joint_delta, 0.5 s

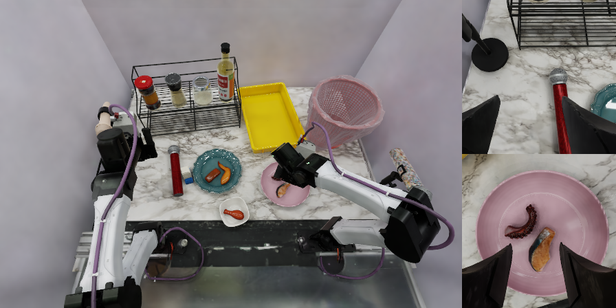R joints 40 74 47 -43 28 59, 229 -181 78, 52 -17 -84, -40 -92 -6, 60. L joints 7 46 47 -26 0 0, 284 345 228, 89 12 -44, 14 -99 0, 72. Camera -113 44 852, 49 -1 -87, -1 -100 0

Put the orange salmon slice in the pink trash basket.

R518543543398446579499 L499497500502504502501
